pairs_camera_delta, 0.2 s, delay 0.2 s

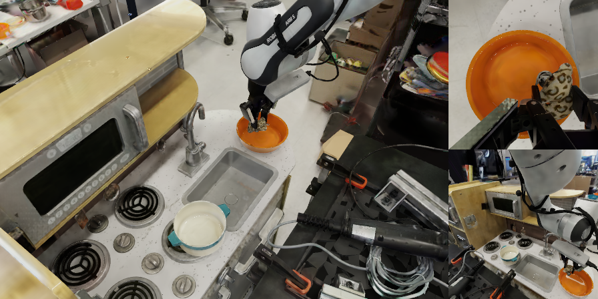R 102 -81 1021, 2 72 69, -74 47 -47, 38. Camera 867, 0 -67 -74

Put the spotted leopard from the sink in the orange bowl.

position x=+16 y=+5 z=+47 rotation rx=+2.0 ry=+0.9 rz=-1.5 grip=-38
